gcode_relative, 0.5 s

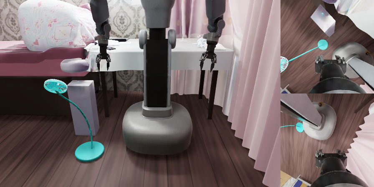R -239 -328 -57, -23 16 -96, 28 -94 -22, 71. L -161 394 -77, -16 5 -99, 70 -69 -15, 70. Camera -1553 -3 353, 91 8 -40, 8 -100 -3

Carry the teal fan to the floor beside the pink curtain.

T1 G91 G1 X0.0 Y0.0 Z0.0 A0.0 B0.0 C0.0 S70.1
T2 G91 G1 X-69.8 Y36.5 Z-27.7 A1.5 B8.2 C-25.6 S69.2
